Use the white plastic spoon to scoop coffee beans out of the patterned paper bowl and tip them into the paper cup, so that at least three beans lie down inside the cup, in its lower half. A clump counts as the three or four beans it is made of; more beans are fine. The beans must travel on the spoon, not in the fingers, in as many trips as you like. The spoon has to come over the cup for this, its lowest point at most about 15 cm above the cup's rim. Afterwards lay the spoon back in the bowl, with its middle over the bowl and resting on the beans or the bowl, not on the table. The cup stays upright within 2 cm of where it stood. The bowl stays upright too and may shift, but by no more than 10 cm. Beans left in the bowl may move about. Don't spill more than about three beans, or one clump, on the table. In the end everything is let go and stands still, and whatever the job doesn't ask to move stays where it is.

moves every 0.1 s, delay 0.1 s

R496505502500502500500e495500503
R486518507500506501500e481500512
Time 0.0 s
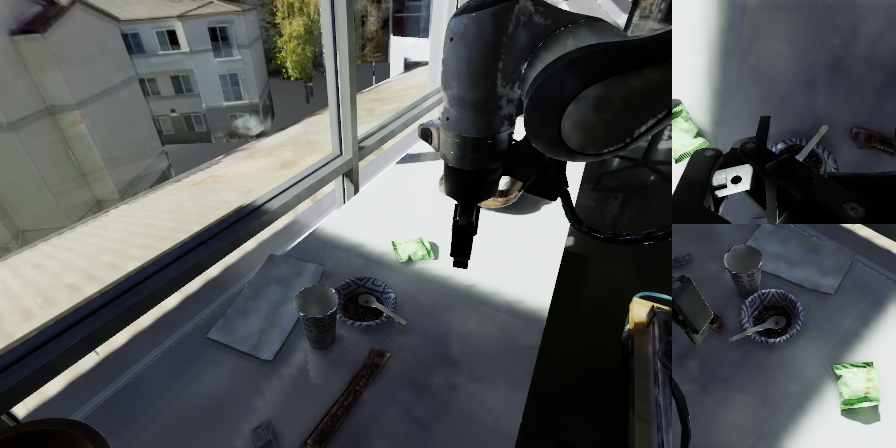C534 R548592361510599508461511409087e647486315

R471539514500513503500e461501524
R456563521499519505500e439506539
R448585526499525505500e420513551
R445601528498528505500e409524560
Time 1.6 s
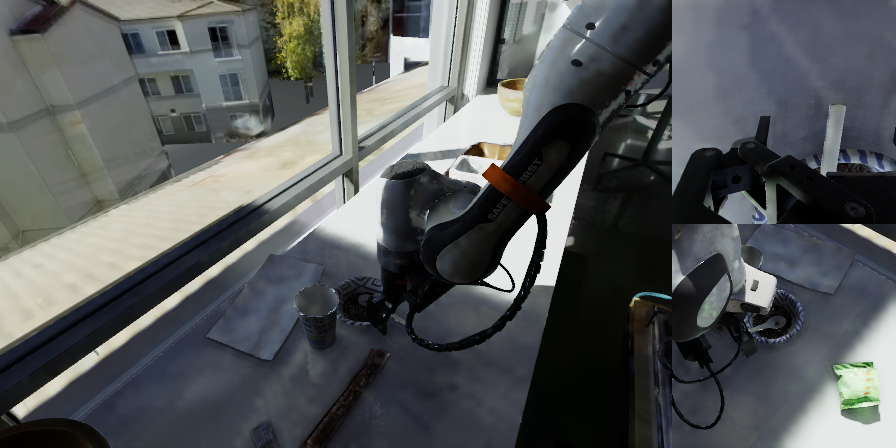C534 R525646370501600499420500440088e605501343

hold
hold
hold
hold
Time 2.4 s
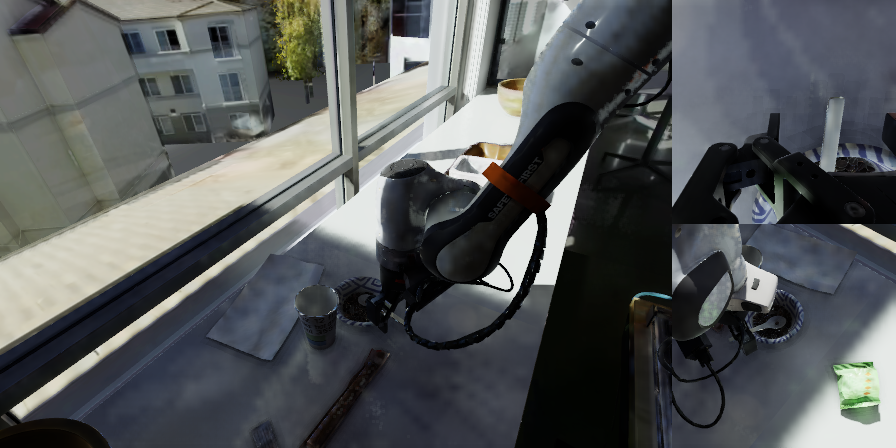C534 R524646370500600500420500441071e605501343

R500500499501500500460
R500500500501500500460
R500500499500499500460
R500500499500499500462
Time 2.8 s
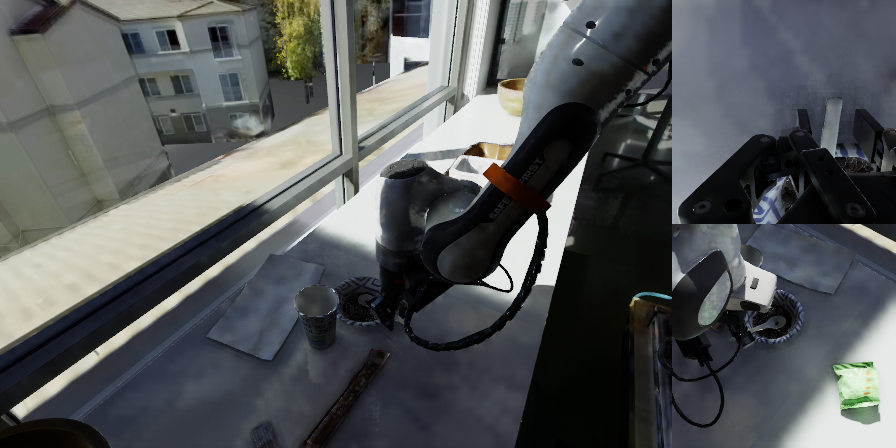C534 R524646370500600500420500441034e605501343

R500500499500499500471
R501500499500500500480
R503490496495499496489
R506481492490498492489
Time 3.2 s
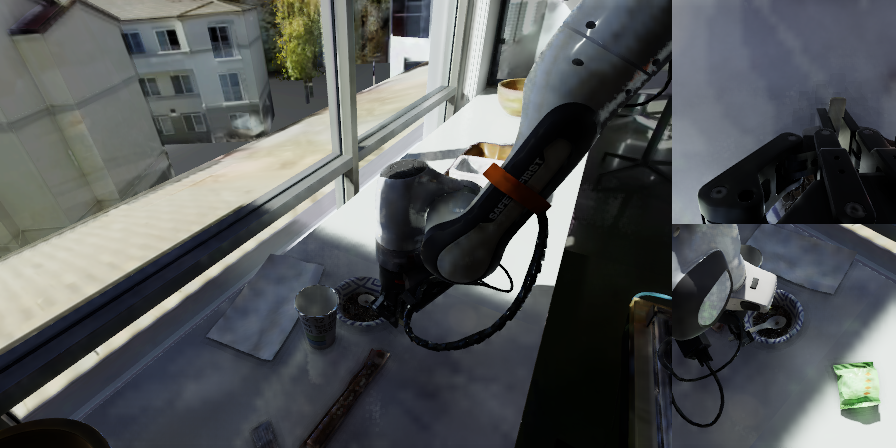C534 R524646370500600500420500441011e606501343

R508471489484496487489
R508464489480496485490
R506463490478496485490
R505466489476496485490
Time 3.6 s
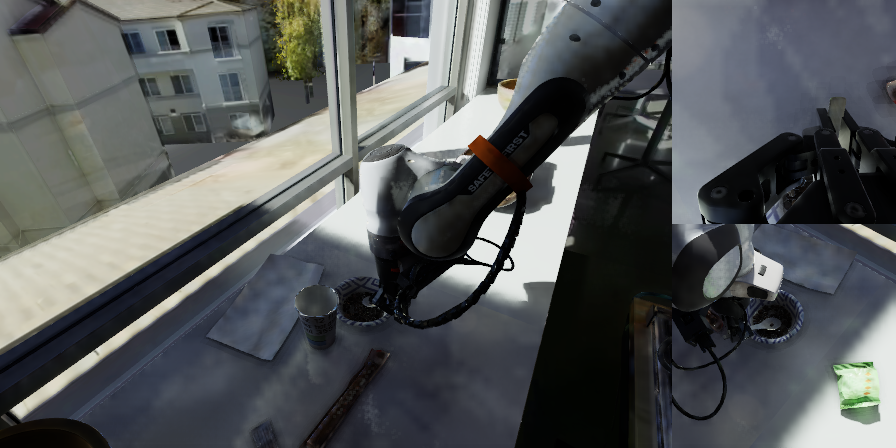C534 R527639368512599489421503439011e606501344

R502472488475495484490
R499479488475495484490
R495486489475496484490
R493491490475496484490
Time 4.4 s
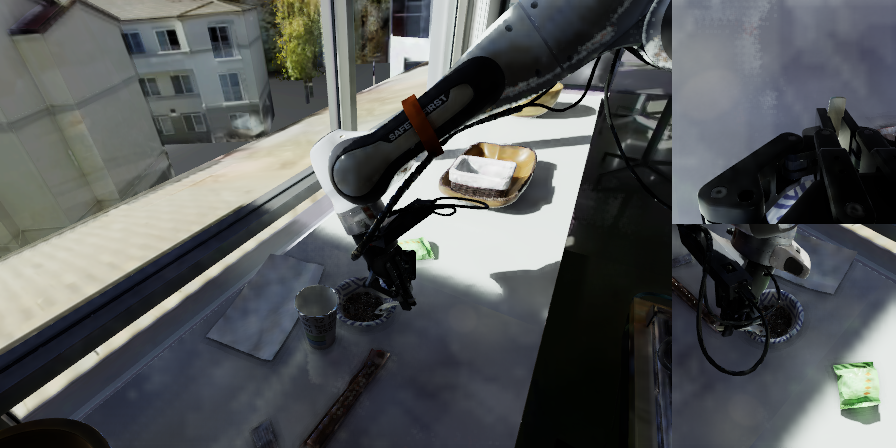C534 R529630366541582460426504433011e597513354

R482503506489500497490
R481501509489500496490
R479501512489500496490
R477502515490500497490
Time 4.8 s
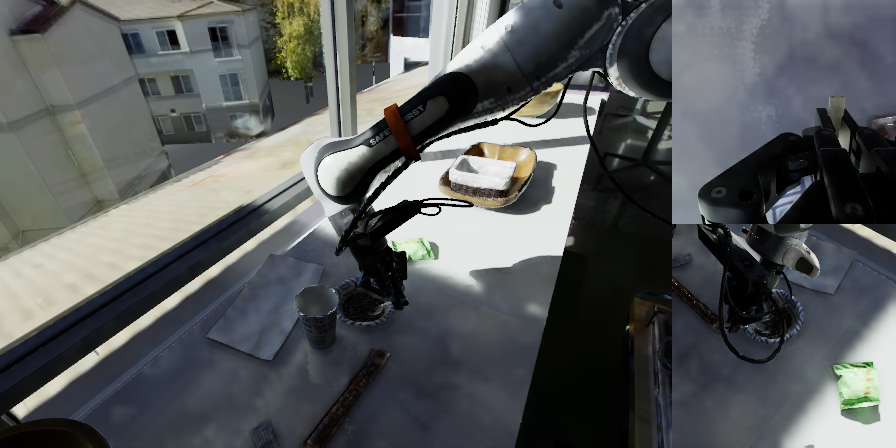C534 R525631369544578455426503433011e592521358

R478506516493500499490
R479509515496499501490
R485514511502499505490
R490518507507498509490
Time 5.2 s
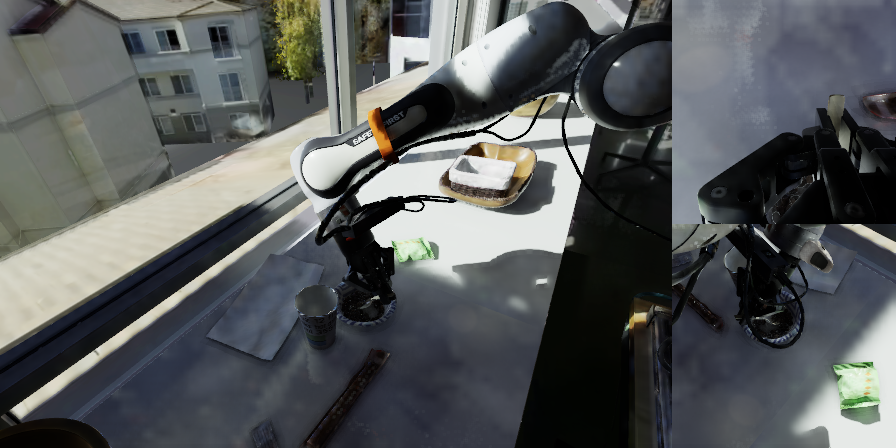C534 R520632373543577453425502434011e589528361

R496522503512497513490
R504524497515497515490
R513517491517497516490
R519510488518497516490
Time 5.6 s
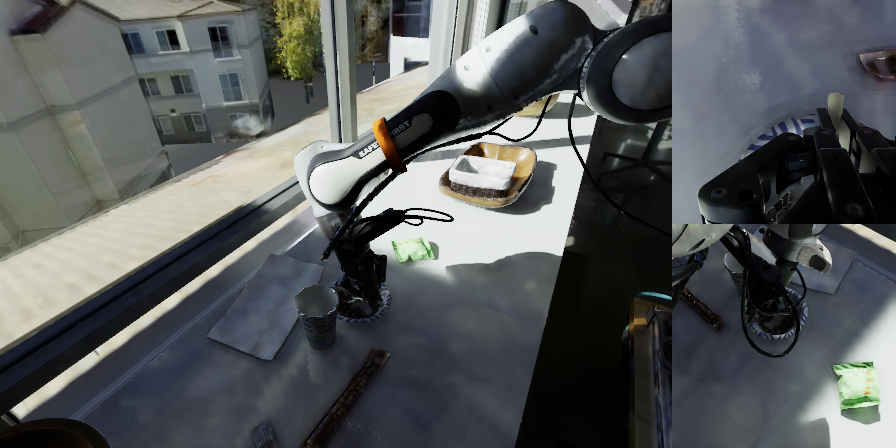C534 R515641376531588464425499434011e591523359

R523501488518497515490
R525495488518498514490
R525489489519500514490
R524485490520500515490
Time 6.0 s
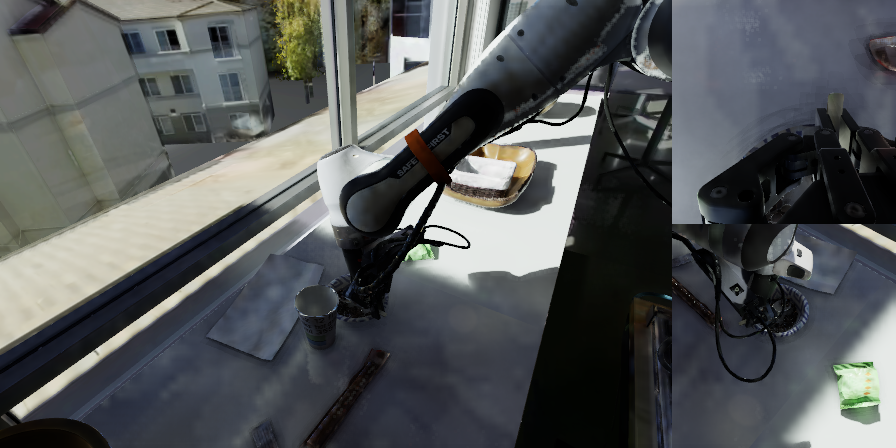C534 R515643374517596478426498433011e597512353

R523481492520501515490
R522478493519501515490
R520482495514501510490
R518486496508501505490
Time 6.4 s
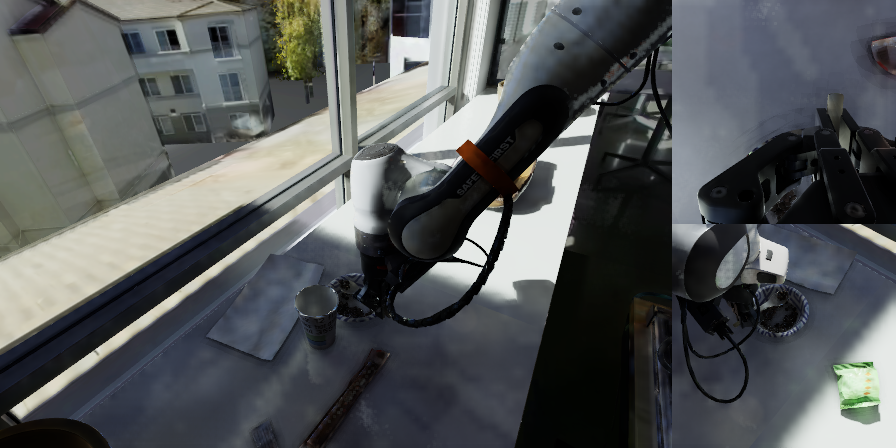C534 R518639372500600498427499432011e605502345

R515491498504501502490
R510495501
R508498502
R507499501
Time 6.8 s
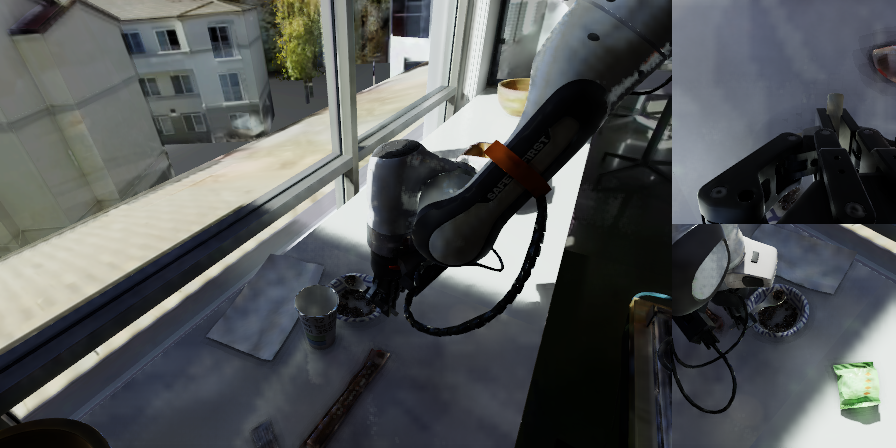C534 R520637371498600501426499432011e608499342

R505499500
R503498499
R502498499
hold
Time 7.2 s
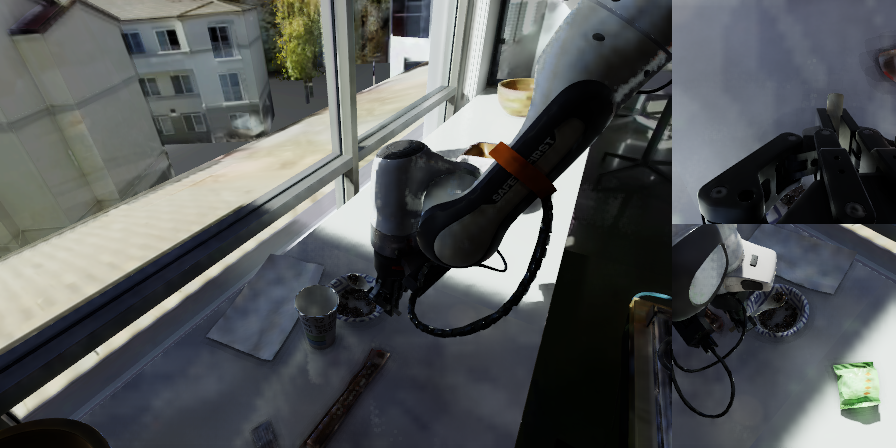C534 R521637371498600502426500433011e609498341

hold
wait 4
R498493499
R496485498501499501490
R493472494502498502490
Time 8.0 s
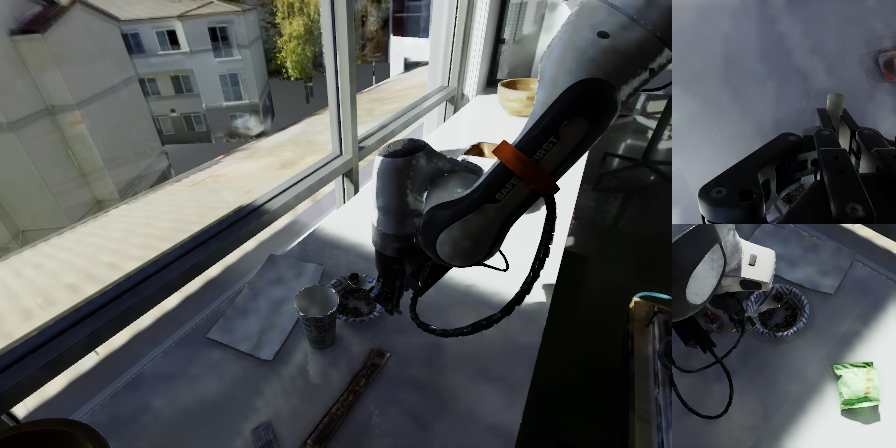C534 R521637371498600502426500433011e609498340

R491461490502497502490
R487458481502494501490
R484459473501492500490
R481471467499491498490
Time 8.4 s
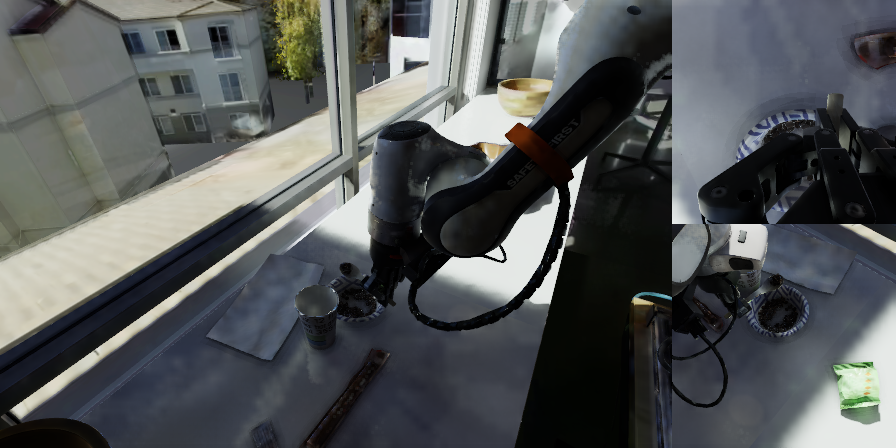C534 R517627369494600505428499430011e613495337

R479482467498490497490
R479491472497491496490
R484496482497493496490
R485499486497494496490
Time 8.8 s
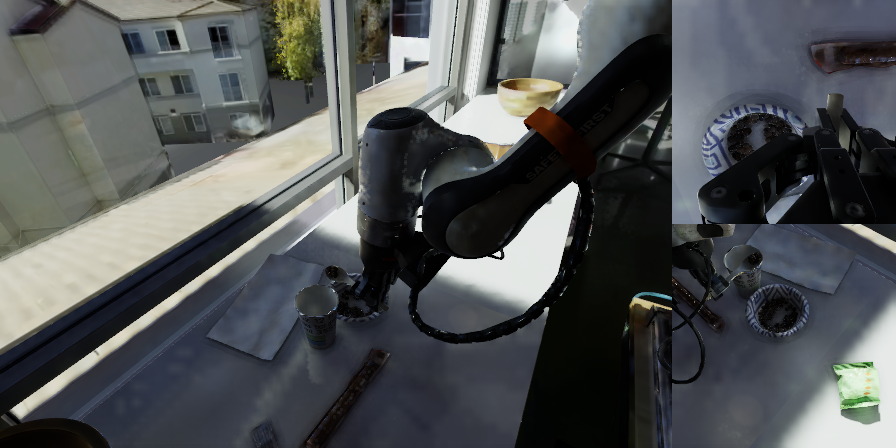C534 R512621360493600506434500425011e614494333

R485500489496494495490
R485501488496494495490
R485501489496494496490
R485501489496494496490
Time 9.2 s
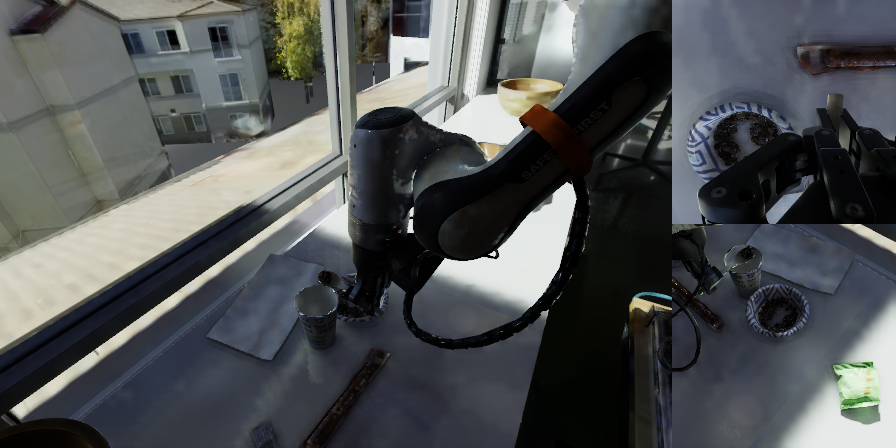C534 R510620357495600505436501423011e613494333

R487501489496495496490
R487501490496495496490
R487501490496495496490
R489501491496495496490
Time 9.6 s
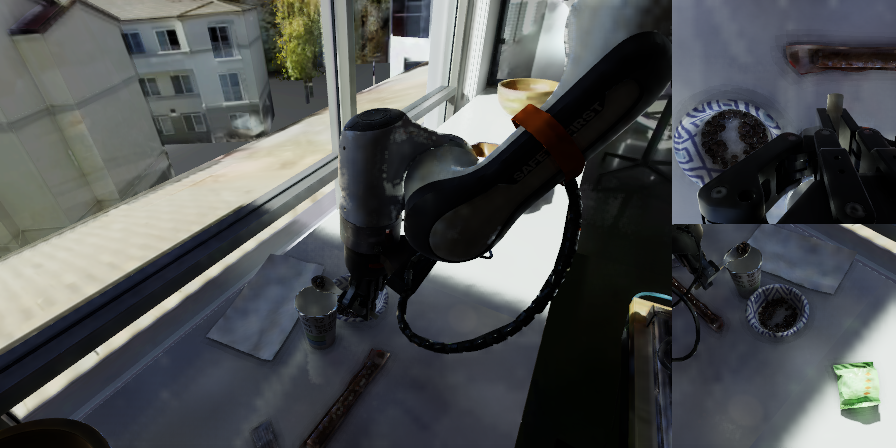C534 R507620354496600504439501421011e611495333

R491501493497496497490
R493501495497497497490
R494501496497497497490
R495501496497497497490
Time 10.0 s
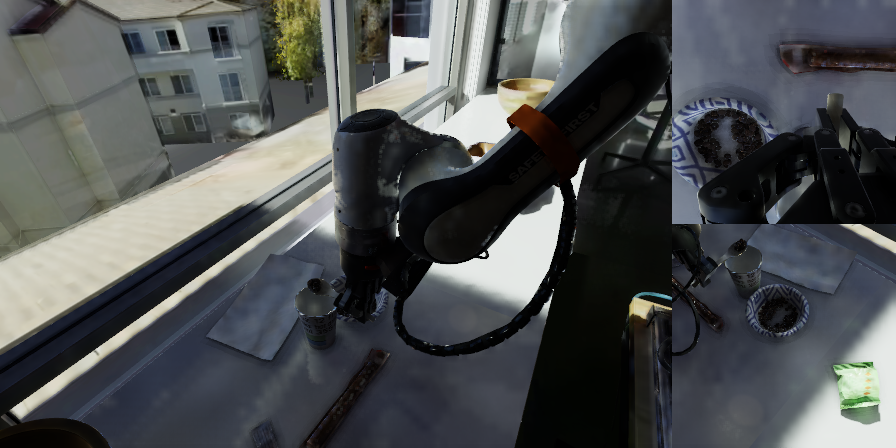C534 R506620353496600504440501420011e610496334

R495501497497497497490
R495501497497498498490
R496502498497499499490
R498501498
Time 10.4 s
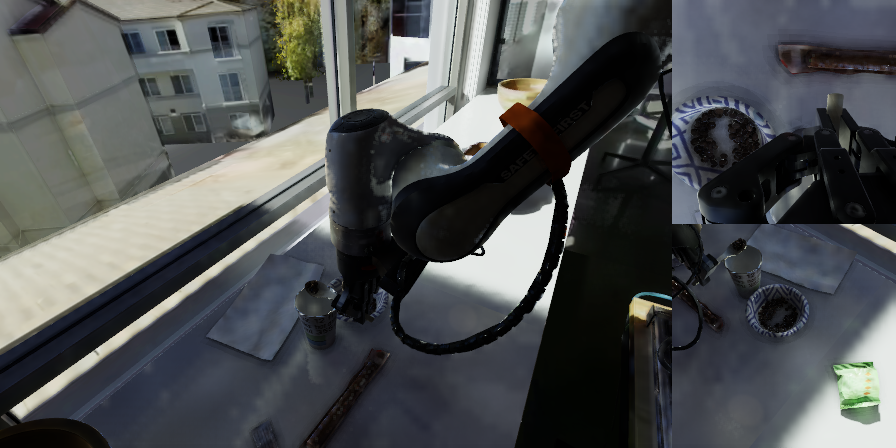C534 R505620353498600503442501419011e609496334

hold
hold
R502499500
R502499500
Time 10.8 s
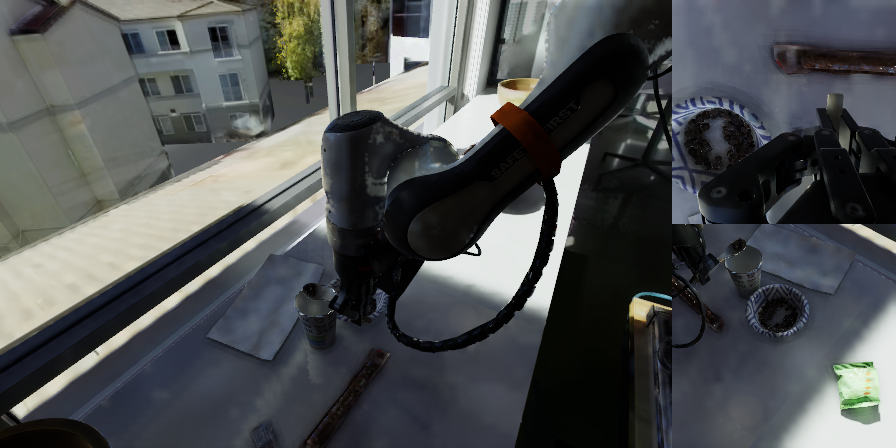C534 R504620352499600501442500419011e608497335

hold
hold
hold
hold
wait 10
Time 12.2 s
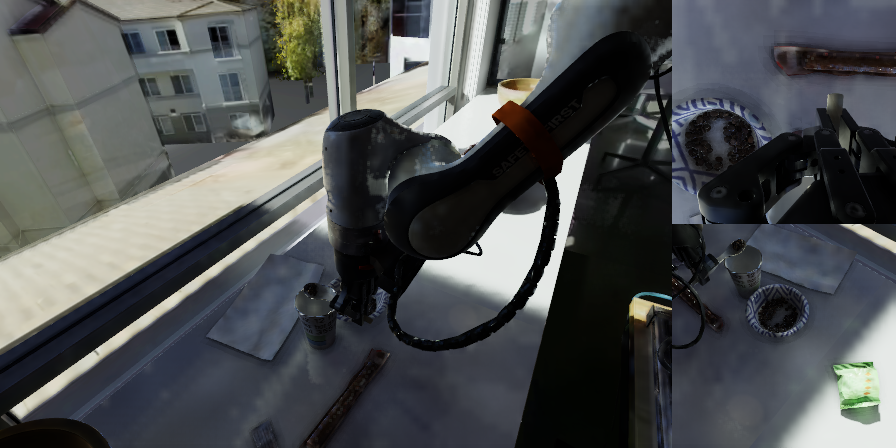C534 R505620352499600500442500419011e608497335

hold
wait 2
R499499499494500500490
R498497498487500500490
R498495498481499501490
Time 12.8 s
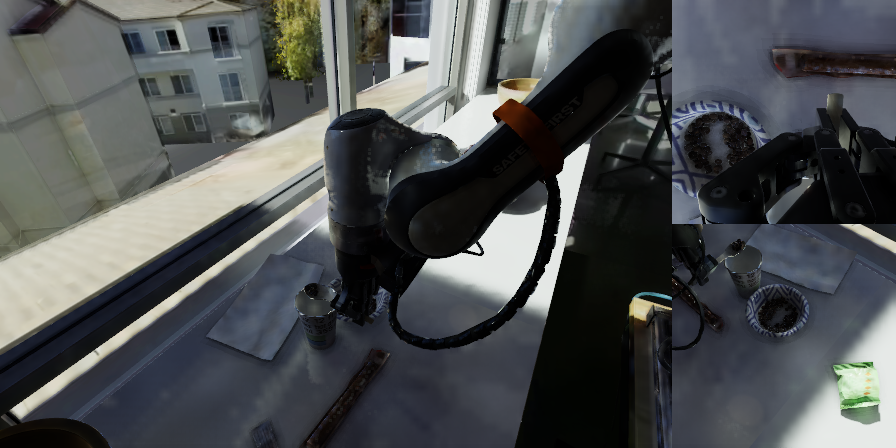C534 R505620352499600497441497419011e609497335

R498494499477499501490
R495492499476500501490
R492491498475500501490
R489492498474500501490
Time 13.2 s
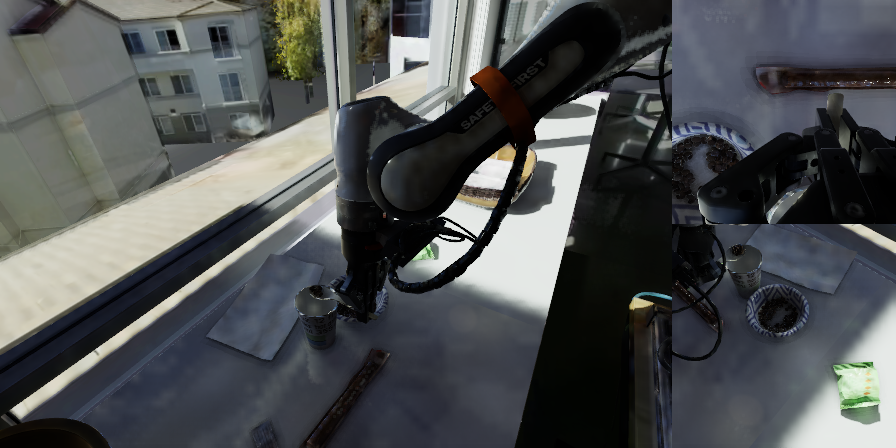C534 R507617351496596473440476423011e610497339

R487493497473501501490
R486494499472502501490
R485494500472503501490
R484493501472504501490
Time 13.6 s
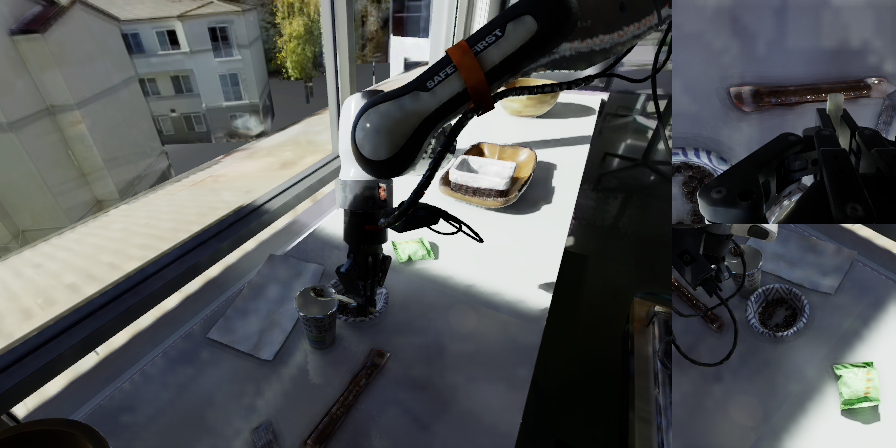C534 R507614350494586449438457434011e609500346

R484493501473505501490
R484492502473505501490
R484491502473506501490
R485491504473507501490
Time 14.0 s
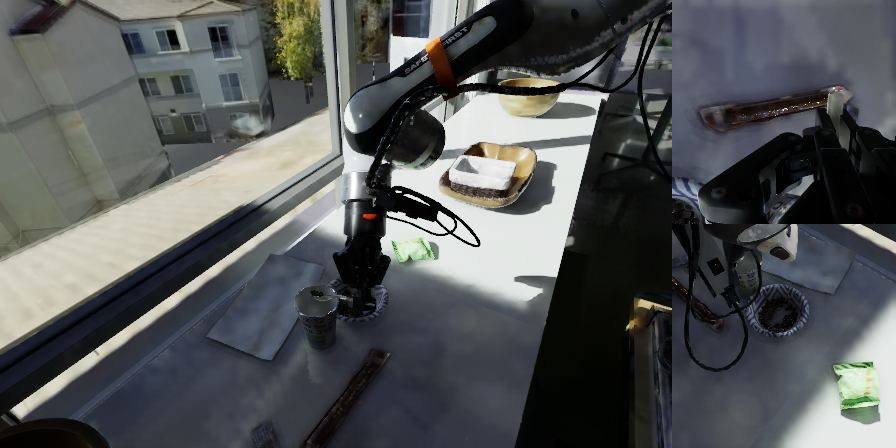C534 R505612350489572432435443450011e608504353

R485491505473508501490
R485491506474509501490
R485491506474509501490
R488494505481506500490
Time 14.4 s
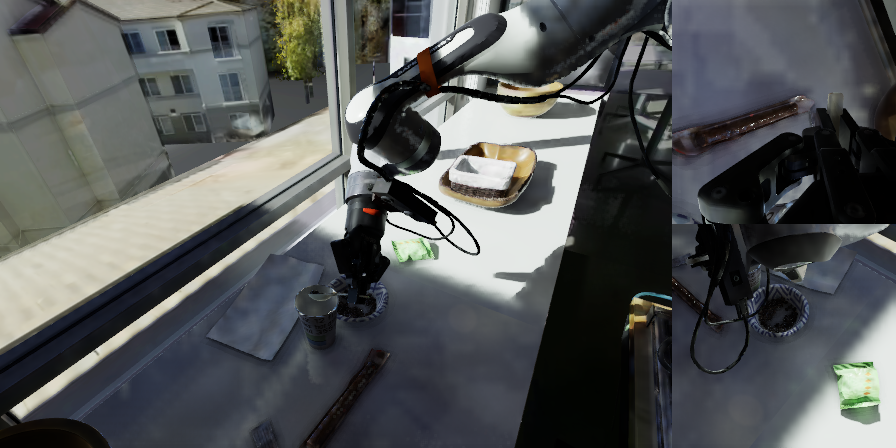C534 R503608351481553417432432472011e607509360

R491497504488503500490
R492499502494500500490
R493499500496499500490
R494500500497499500490
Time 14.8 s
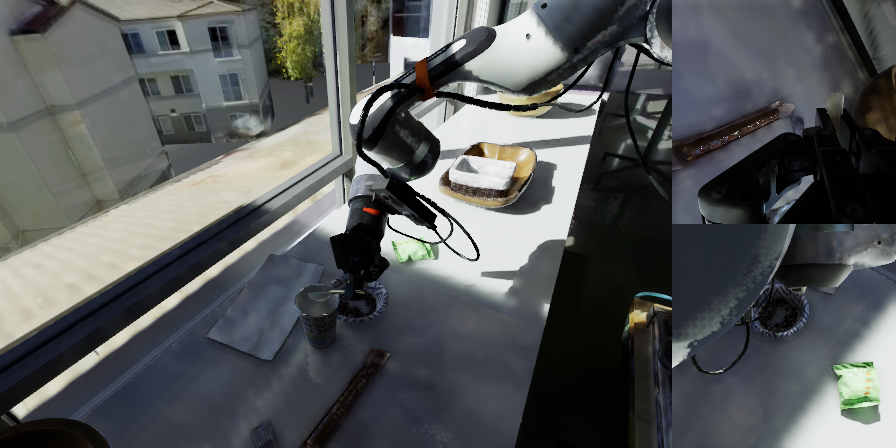C534 R502607352476544413432429483011e607512364

R495501501497499499490
R496502502
R497503502
R498503501
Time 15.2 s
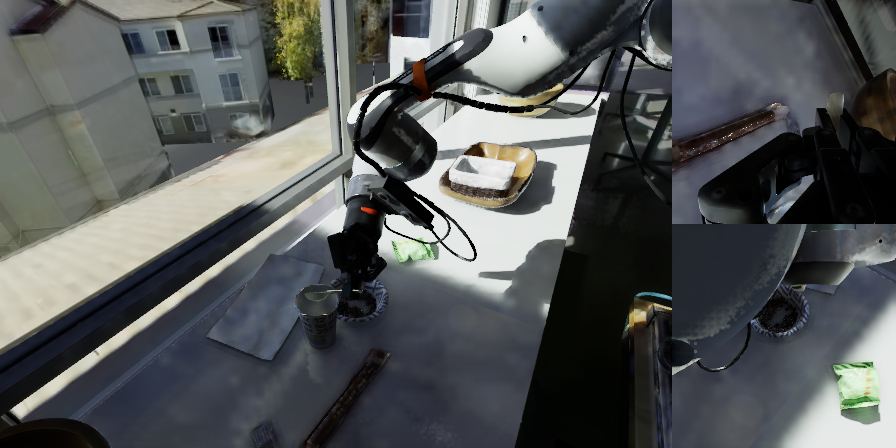C534 R500606351477542412432428484011e606513365

R499502501
hold
hold
R502500499
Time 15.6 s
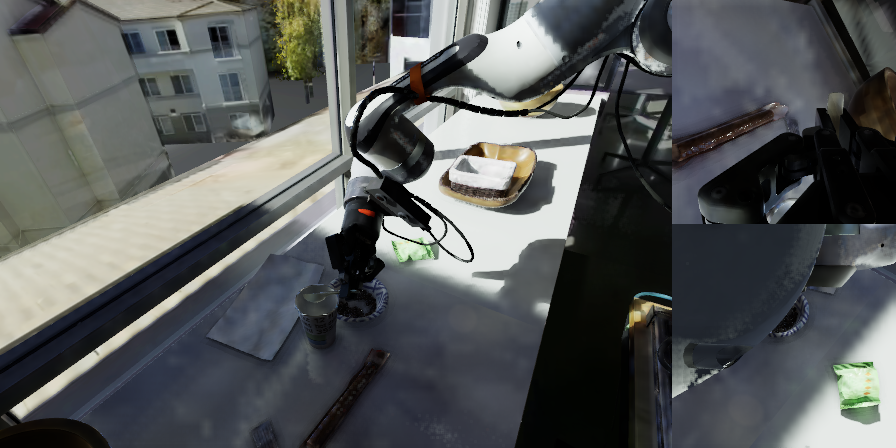C534 R500607352477540411432428485011e606515367

R502501499
R503501499
R503501499
R503501499
R503500500
